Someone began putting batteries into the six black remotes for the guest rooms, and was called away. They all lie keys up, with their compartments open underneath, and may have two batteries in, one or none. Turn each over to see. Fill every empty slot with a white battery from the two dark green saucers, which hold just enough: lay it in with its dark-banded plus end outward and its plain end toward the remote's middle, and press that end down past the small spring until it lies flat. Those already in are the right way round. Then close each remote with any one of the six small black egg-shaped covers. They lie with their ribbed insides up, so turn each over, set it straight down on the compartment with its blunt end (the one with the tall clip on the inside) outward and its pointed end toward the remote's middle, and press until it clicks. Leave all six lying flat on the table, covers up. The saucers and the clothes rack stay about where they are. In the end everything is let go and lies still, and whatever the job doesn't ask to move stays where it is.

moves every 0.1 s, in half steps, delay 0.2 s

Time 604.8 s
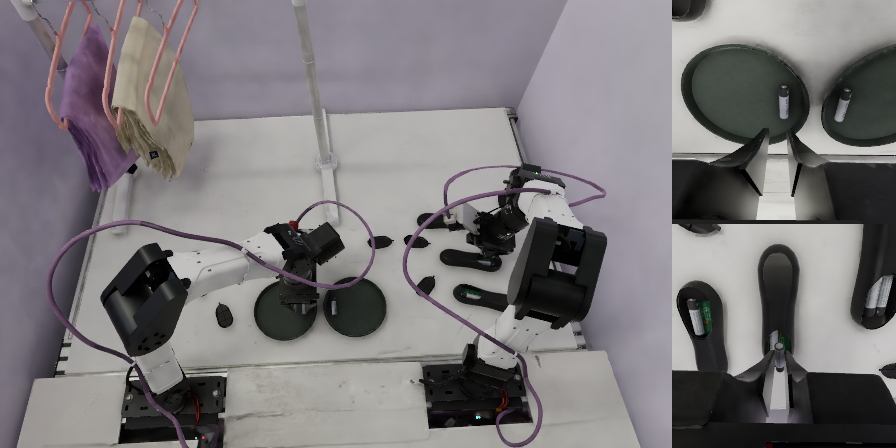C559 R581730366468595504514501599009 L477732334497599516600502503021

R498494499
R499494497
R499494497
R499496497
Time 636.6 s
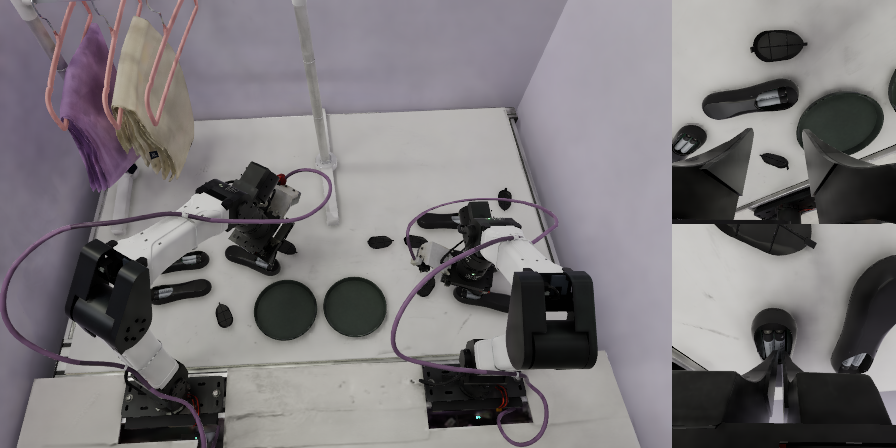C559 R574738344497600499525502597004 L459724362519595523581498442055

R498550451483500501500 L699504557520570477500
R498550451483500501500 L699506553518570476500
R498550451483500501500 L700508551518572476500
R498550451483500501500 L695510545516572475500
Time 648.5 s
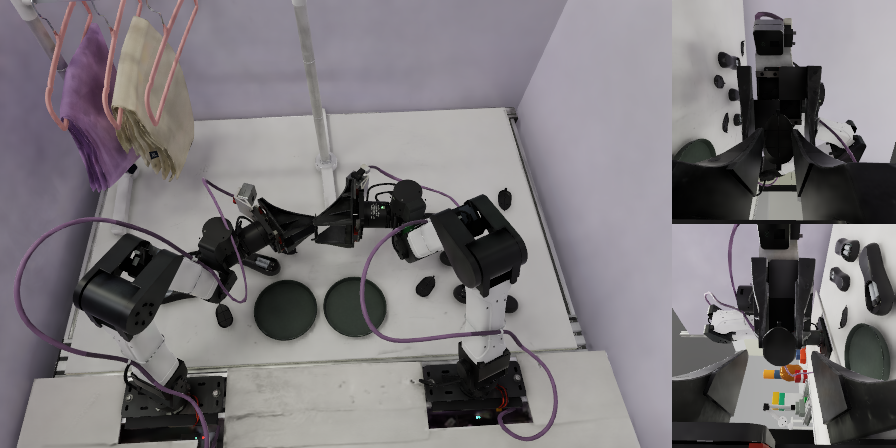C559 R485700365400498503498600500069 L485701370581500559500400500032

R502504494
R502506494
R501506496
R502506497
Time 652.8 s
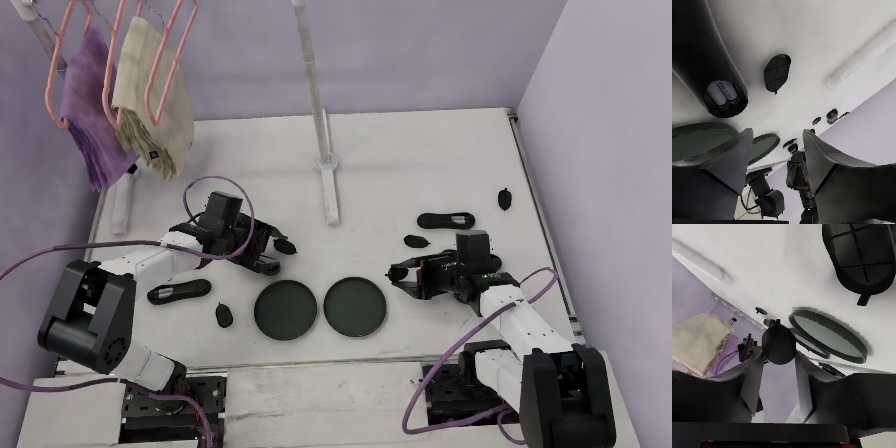C559 R532726348448574542505551414033 L463728366534586537535452580056

R673510429419556416490 L483528508439506568500
R660494459427550429490 L508520529461506546500
R644482488437546443490 L516518530476506530500
R603474507459534464490 L506518502482504520500
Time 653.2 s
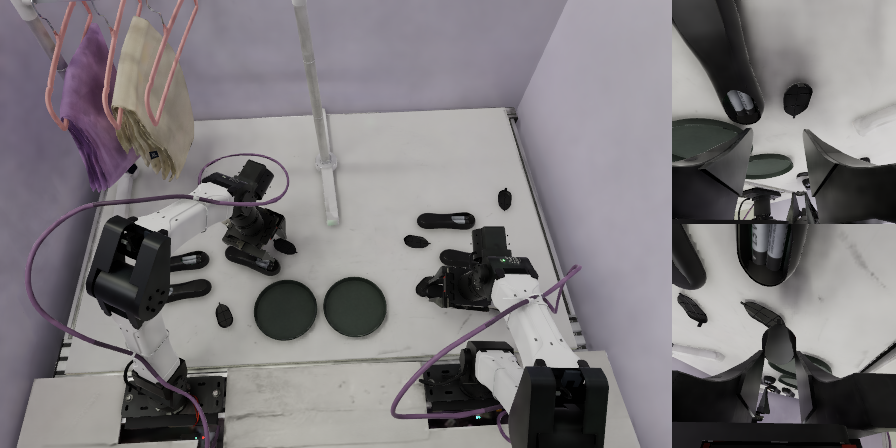C559 R554730340489597520492519402033 L462732371504599512544488589056

R568472516479524477490 L501518491483502515500
R539474506492516487490 L495520482484500514500
R526476505495512492490 L491524477484500514500
R518482502495510497490 L489526474482500512500
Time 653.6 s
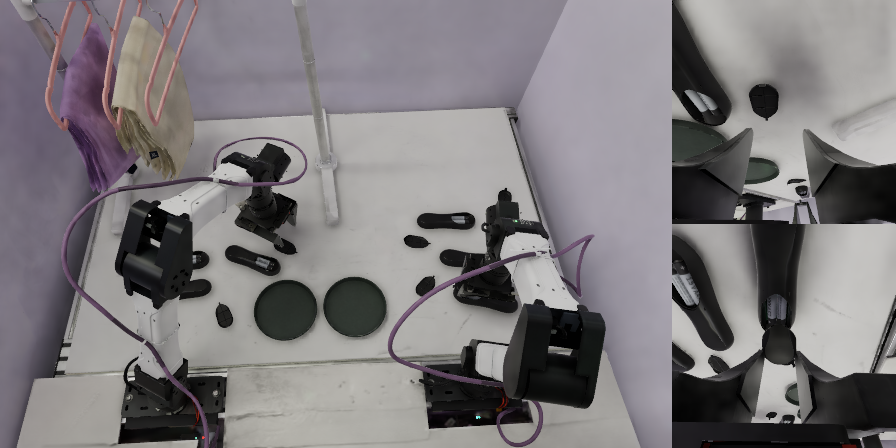C559 R568729343508600501479503402033 L466731378500599511547490588056

R514486500495508497490 L489526474484500514500
R511488498497508498490 L489526474485500512500
R509488497497506498490 L489524474485500512500
R508488498497506498490 L490522475486500510500
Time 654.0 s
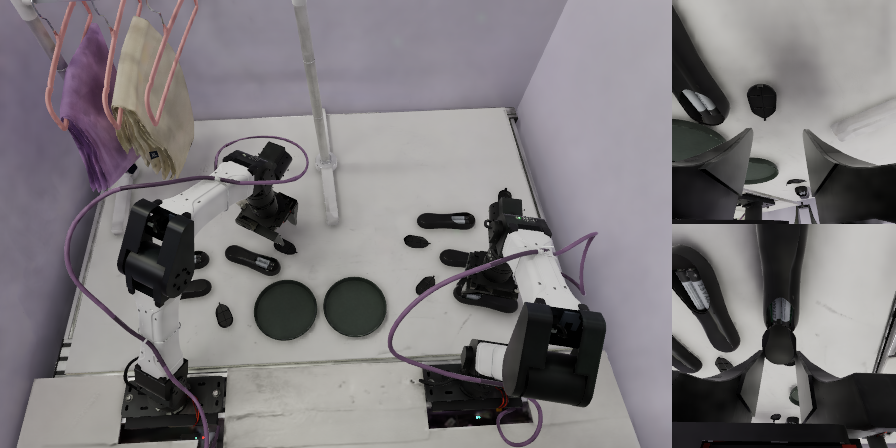C559 R569727343510599501477503403033 L466731378499599511547491588056

R508488498497506498490 L491514480488500507500
R508488498497506498490 L495504490495498504500
R506492499 L497498498
R504498498 L499496502
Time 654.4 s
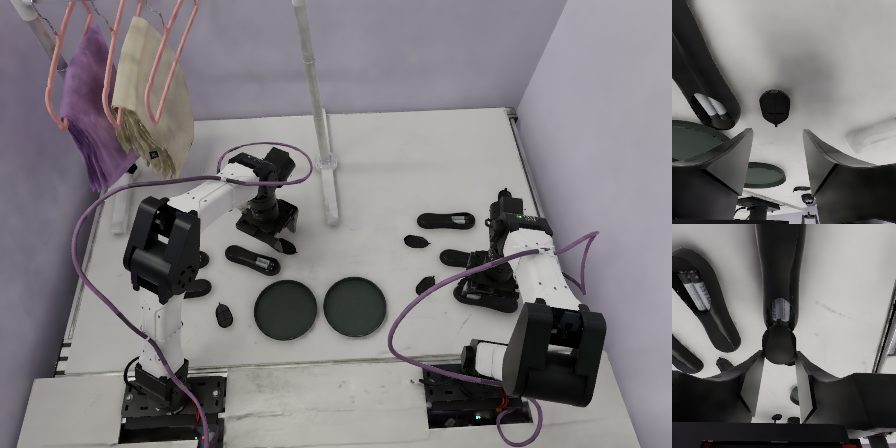C559 R570727343511599500476503403033 L465734375495600504548499588056

L501496503
L502496504
L503496502
L503496502
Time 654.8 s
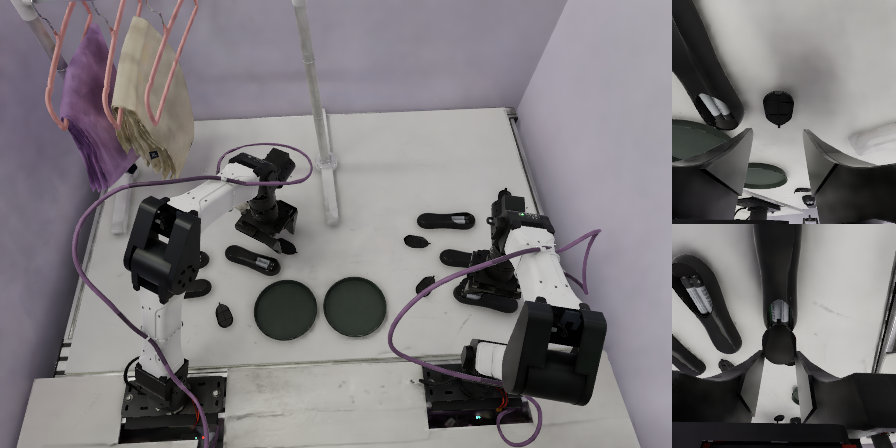C559 R571726343511599499474501403033 L464735375494600504548500588056

L502496501
L502496501
L502496501
L502496501
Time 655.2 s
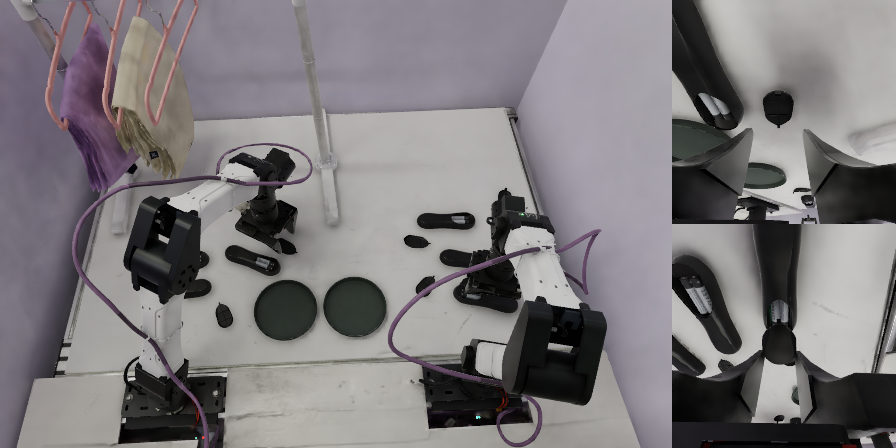C559 R571726343511599498474501403033 L464735375494600504547500588056

L502496501
L502496501
L501496503
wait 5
R501508510506500499490 L507508504501502498500
R503518521510500499490 L511520509505504496500
R499534516508498498490 L512532508504504498500
R496550507 L511546502
R494558491 L502552489496504502500
R493554486 L496554483491504503500
R493542486497498501490 L494544487491504503500
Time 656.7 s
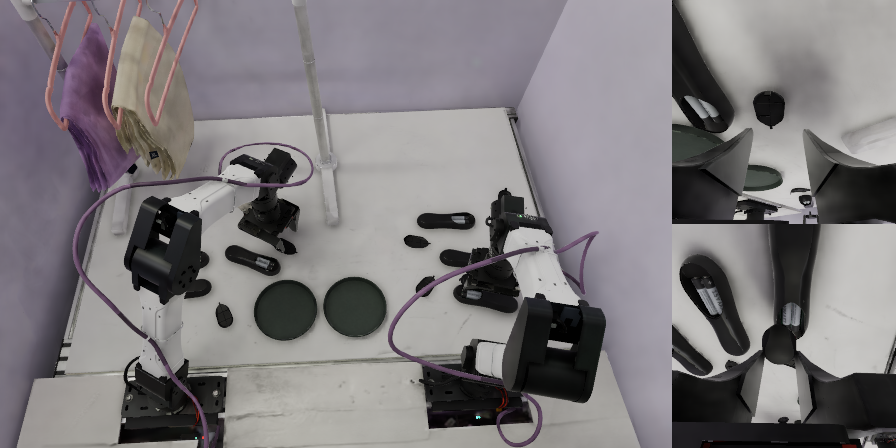C559 R571729346512599502474505404033 L466736376495600507547496588056

R494534484494498501490 L494542487491502503500
R493526481494498501490 L494542487491502503500
R493522481494498501490 L493542486491502503500
R493520481 L494540484491502503500
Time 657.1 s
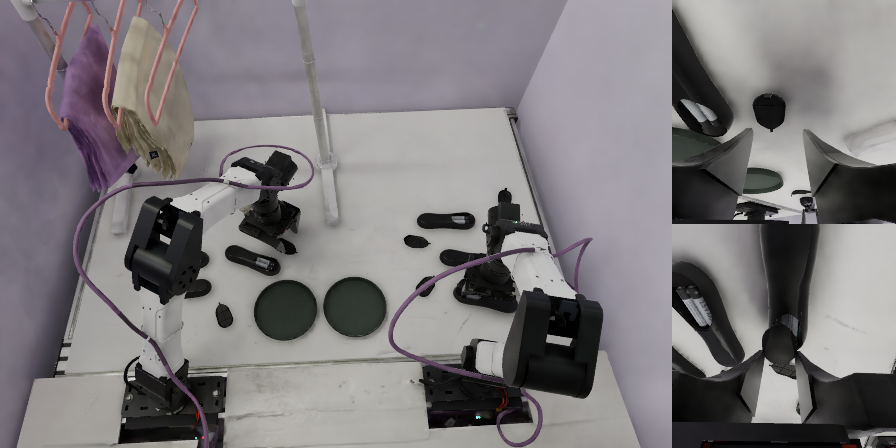C559 R571733345512599502474505404033 L466737376496600507548495588056

R492518483 L494540484491502503500
R492516483 L494536487491502503500
R493516481494498501490 L497524493494502501500
R493514481494498501490 L499508497
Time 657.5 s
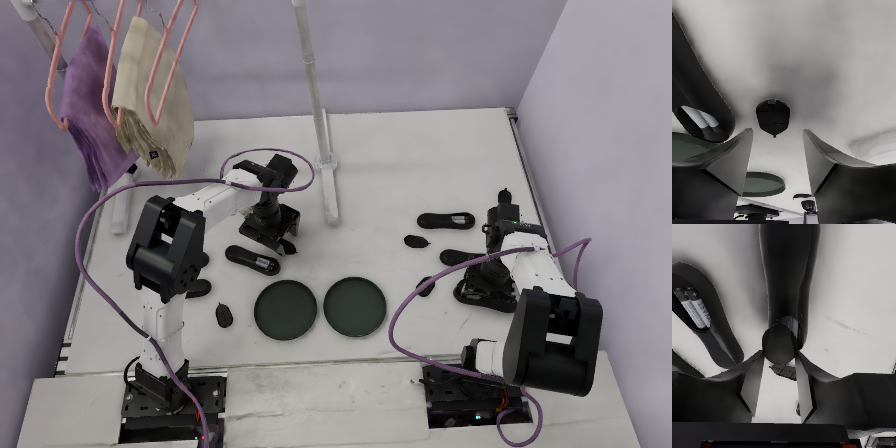C559 R571734345512599502474505404033 L465740375495600505548498588056

R493514481494500501490
R493514481493500500490
R493514481492498502490
R493514481492498502490
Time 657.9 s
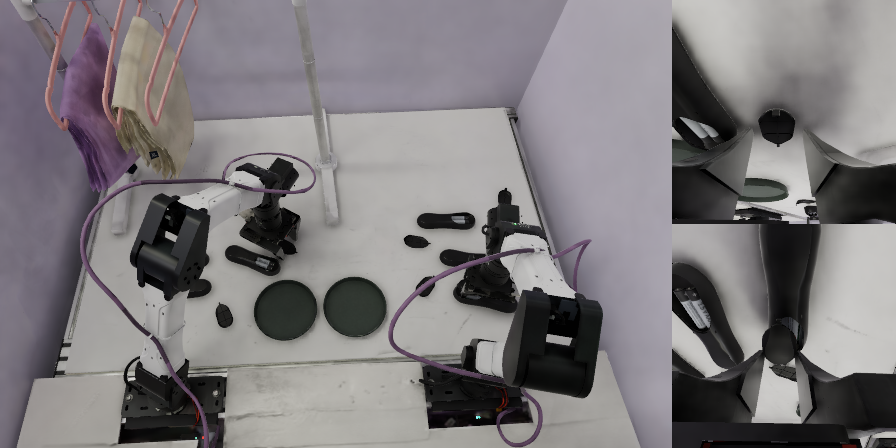C559 R571734345512599503474506404033 L465742374494600503549500587056

R493514481492498502490
R493508481492498502490 L500496500500500500467
R493500481492498502490 L500496500500500500467
R494494484493498500490 L499498502502500501476
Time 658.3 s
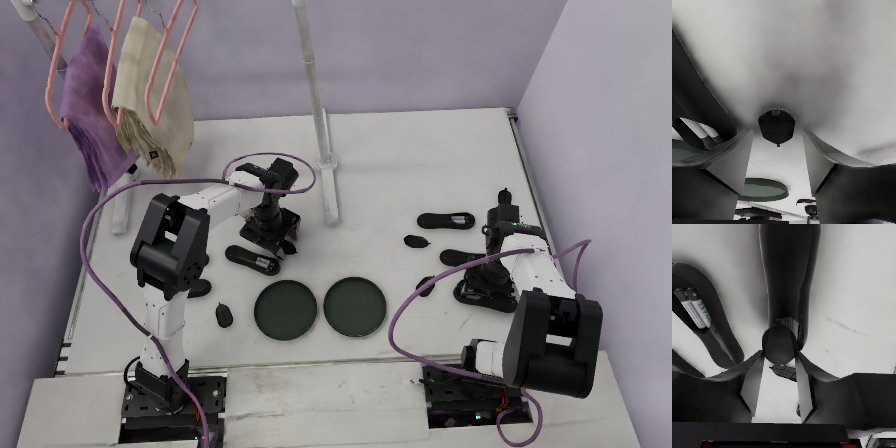C559 R571734345512599503474506404033 L465742374494600503549500587056

R494486484494498501490 L499496502502500501491
R495486485494500501490 L499498502502500501491
R494486487 L499498502502500501491
R497488493
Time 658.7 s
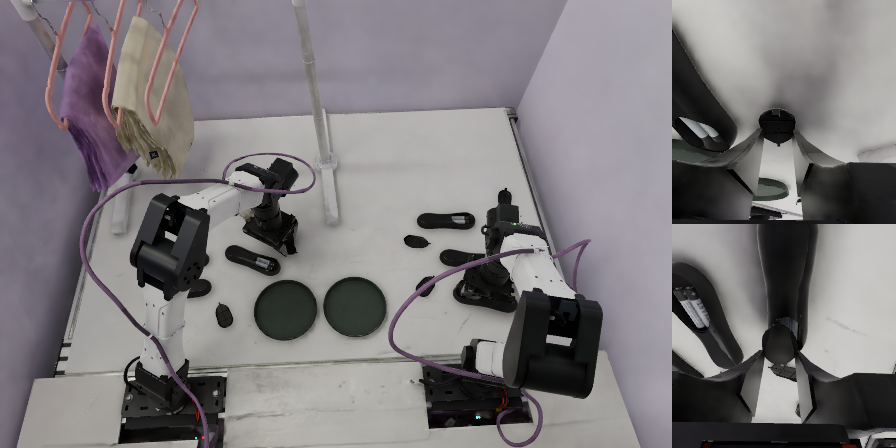C559 R571734345512599502474505404033 L465742374495600503549500587032

R498488499
R497488501
R498486503
R498488503
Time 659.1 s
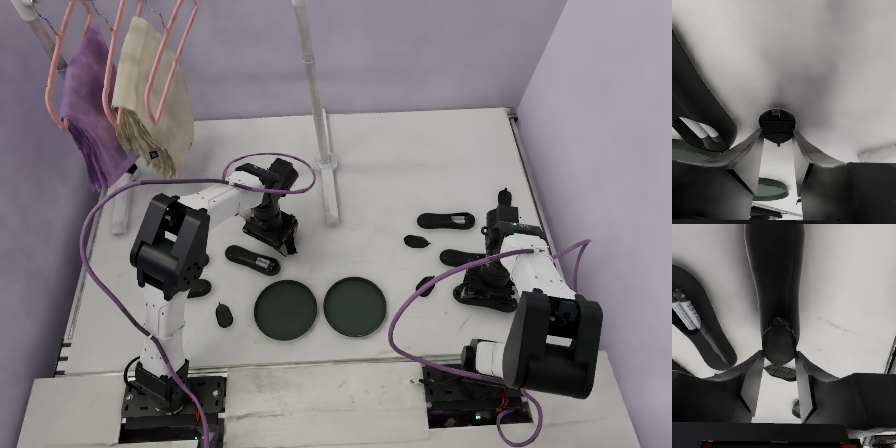C559 R571734343512599500474503403033 L465742374495600503549500587032

R498490506
R499490509
R499494509
R499496504
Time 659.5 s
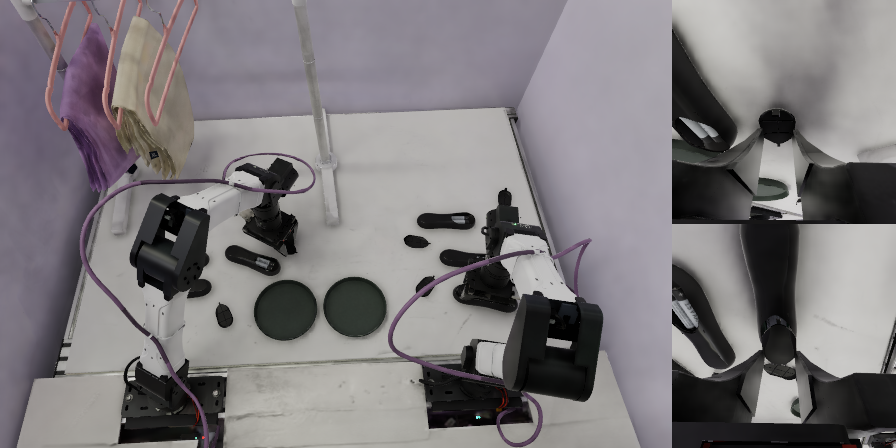C559 R570733342512599499474502403033 L465742374495600503549500587032

hold
hold
hold
hold
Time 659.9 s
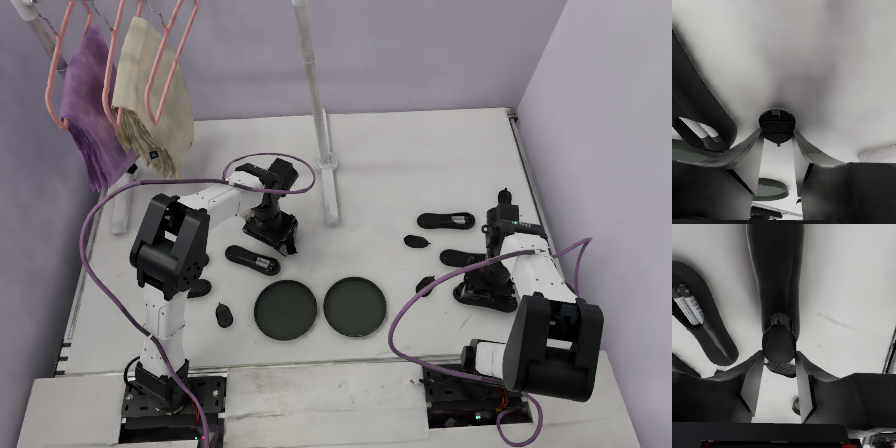C559 R570732343512599500474503404033 L465742374495600503549500587032

hold
R499504504
R500506507502498501490
R500510507
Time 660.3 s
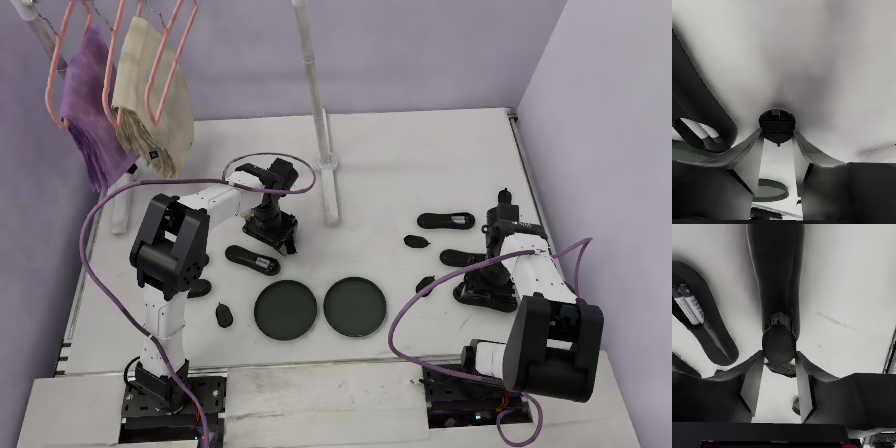C559 R570732343512599500474503404033 L465742374494600504549500587032

R498514506
R498520506
R498522503
R498524499
R495526492497498501490
R495526490
R496524488
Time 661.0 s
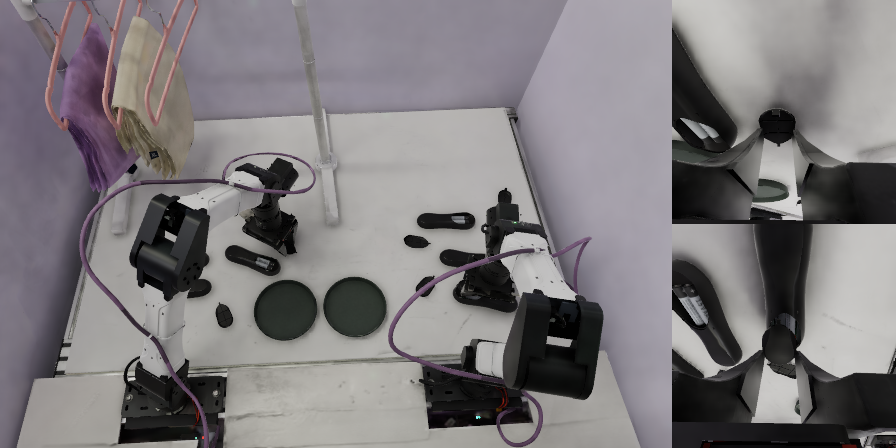C559 R571733344512599501474505404033 L465742374494600504549500587032

R498520489
R498520489
R498520489
R498520489
R498516492
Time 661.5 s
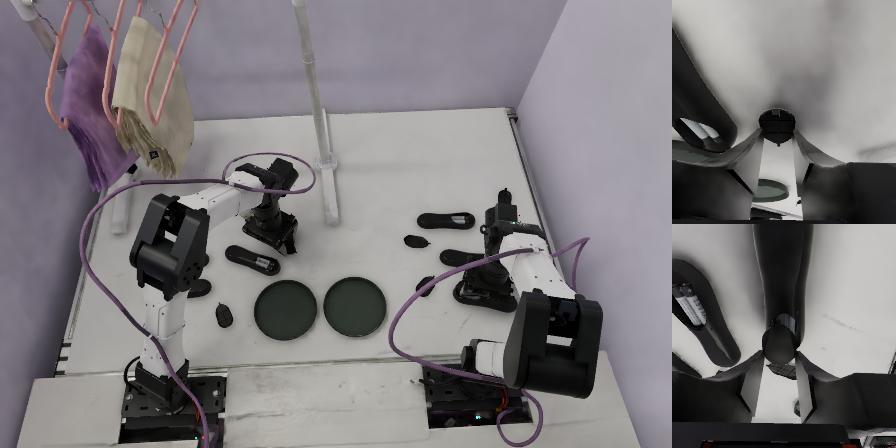C559 R570734344512599501475504403033 L465742374494600504549500587032

R499508497
hold
hold
hold
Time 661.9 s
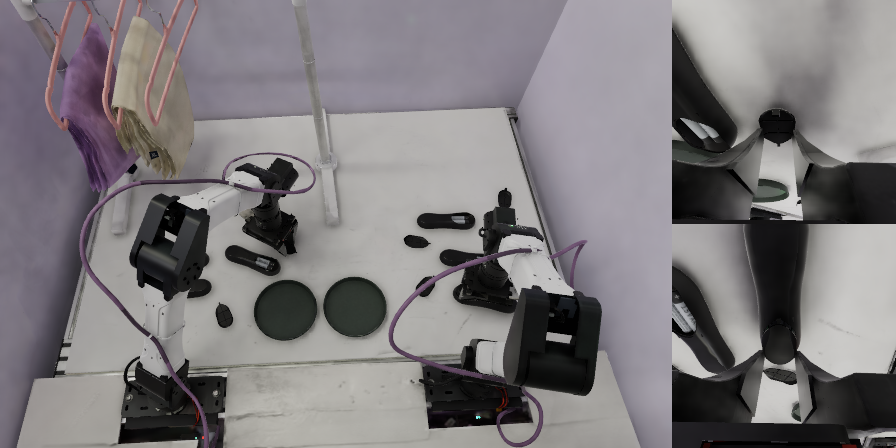C559 R570736343512599500475503403033 L465742374494600504549500587032

R500500500500500500514
R500500500500500500512
R500500500500500500510
hold
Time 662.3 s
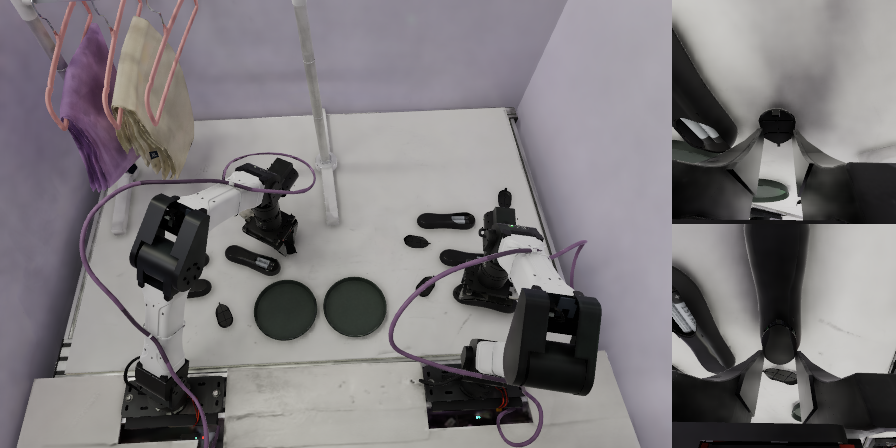C559 R570736343512599500475503403039 L465742374494600504549500587032

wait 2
R495482475488500507500
R493464452481502511500
R515452474491502511500
R539440506506502506500
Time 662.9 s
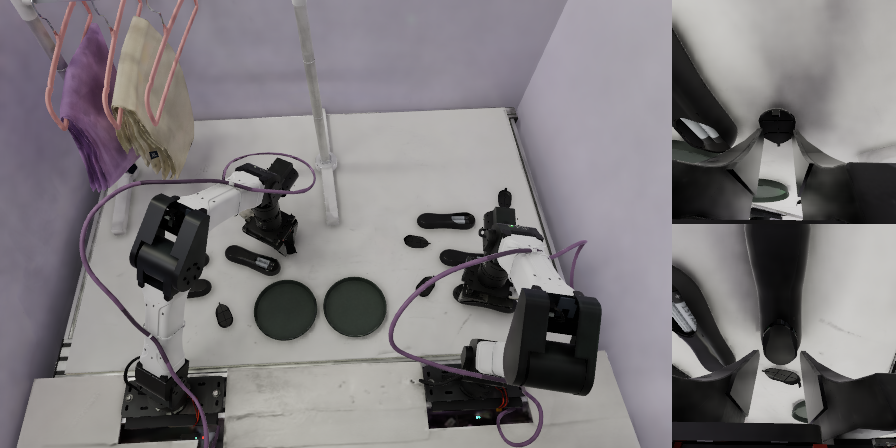C559 R570736342511599499475501403044 L465742374494600504549500587032

R538448522512500503500
R522464517511496502500
R506478506504494501500
R502480504
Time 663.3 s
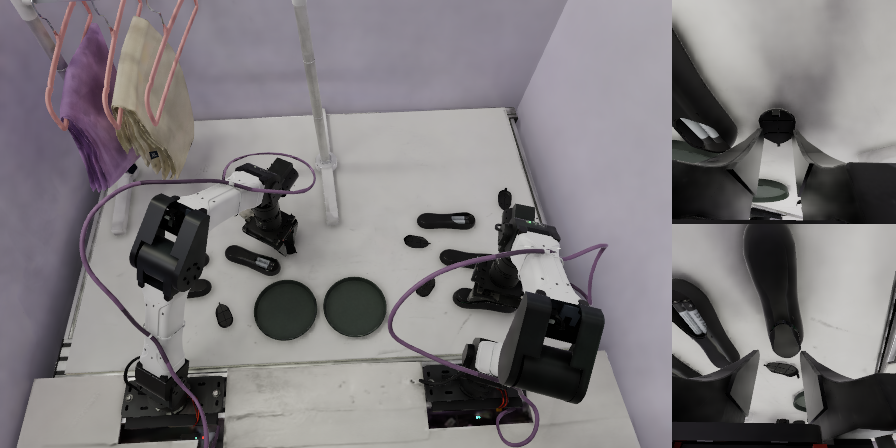C559 R574731342508600498472500404044 L465742374494600504549500587032

R505482503
R504482505
R504482505
R504486505
